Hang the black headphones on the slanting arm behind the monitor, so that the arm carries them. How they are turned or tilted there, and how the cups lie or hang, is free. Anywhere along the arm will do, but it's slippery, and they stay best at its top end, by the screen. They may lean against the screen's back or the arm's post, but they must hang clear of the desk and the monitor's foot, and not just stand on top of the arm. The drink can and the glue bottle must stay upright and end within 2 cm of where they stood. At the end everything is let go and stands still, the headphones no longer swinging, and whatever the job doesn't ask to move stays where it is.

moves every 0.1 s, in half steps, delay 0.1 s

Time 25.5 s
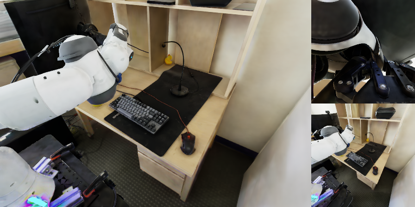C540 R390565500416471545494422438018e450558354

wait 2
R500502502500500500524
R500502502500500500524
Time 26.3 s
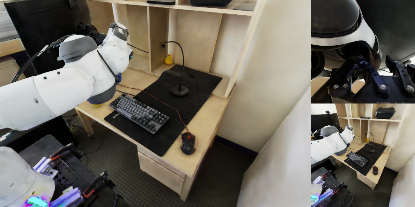C540 R389564500416470545495422438043e450558354

R502512502
R500512502
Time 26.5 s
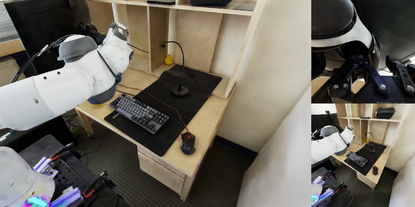C540 R390564500416470545495422438043e450558354

R500512502
R498508502
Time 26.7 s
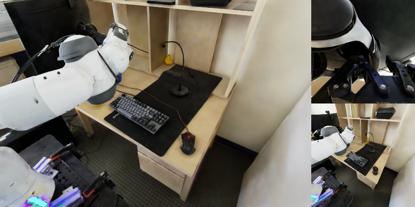C540 R390564500416470545494422438043e450558354

R500504502
hold
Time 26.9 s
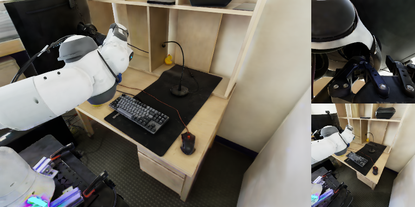C540 R390565500416471546494421439043e450558354

R518506491
R533512482
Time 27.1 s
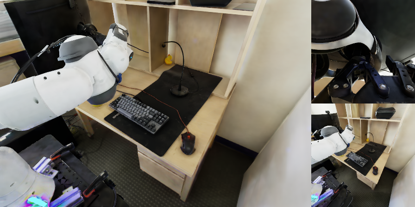C540 R390565500416471546494421439043e450558354

R556512467502500500513
R572510452502498500513
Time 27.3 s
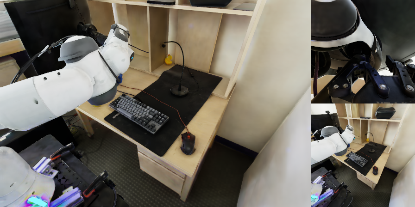C540 R392566500416471547493421439044e451559352

R571504444502496500510e536478458
R561494443502494500535e532470458
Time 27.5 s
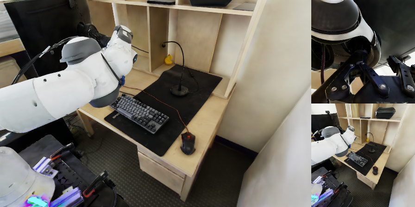C540 R398567498417471548493421439055e454559350

R543488448502494498533
R528482454502494496531
